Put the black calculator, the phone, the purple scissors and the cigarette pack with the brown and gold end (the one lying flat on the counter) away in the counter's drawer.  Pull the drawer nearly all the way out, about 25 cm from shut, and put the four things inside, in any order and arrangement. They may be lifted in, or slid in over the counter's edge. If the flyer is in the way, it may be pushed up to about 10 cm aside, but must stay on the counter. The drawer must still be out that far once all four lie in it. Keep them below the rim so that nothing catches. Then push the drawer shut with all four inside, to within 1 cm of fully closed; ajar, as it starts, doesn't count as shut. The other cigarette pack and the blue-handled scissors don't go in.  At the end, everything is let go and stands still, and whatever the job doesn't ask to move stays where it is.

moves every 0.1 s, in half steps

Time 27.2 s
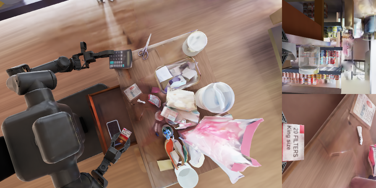C588 R471789195534575557586500449058e393709100 L455793327598500518500400500018e339741276

R441532526501494502490 L499502498500500500488
R488560516 L500500500500500500488
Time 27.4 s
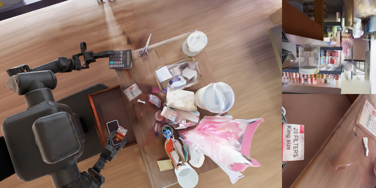C588 R466794197533575557587500450058e394709100 L455793327598500518500400500018e339742275

R513582515
R544582516 Le495492518
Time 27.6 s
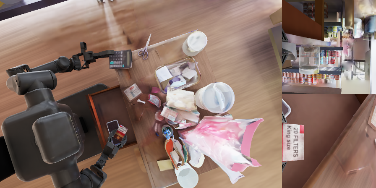C588 R467804198532576557587500451058e396715102 L455793327598500518500400500018e339741276

R556572521 Le495492518
R563552523
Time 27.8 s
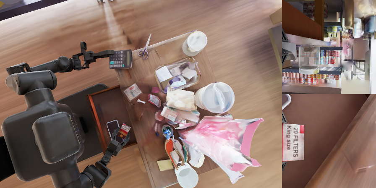C588 R472812199532576557587500451058e399723105 L455793327598500518500400500018e338741277

R561540524
R547524517
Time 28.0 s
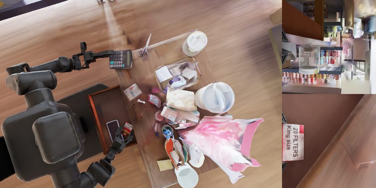C588 R477815202532575558587500451058e402728107 L455793327598500518500400500018e338741277

R533516511
R516508506502500499514
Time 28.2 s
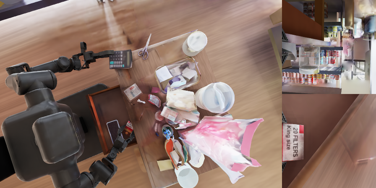C588 R479817203533575558587500451058e404730108 L455793327598500518500400500018e338741278

R508502500502500499512
R508496500501500498509
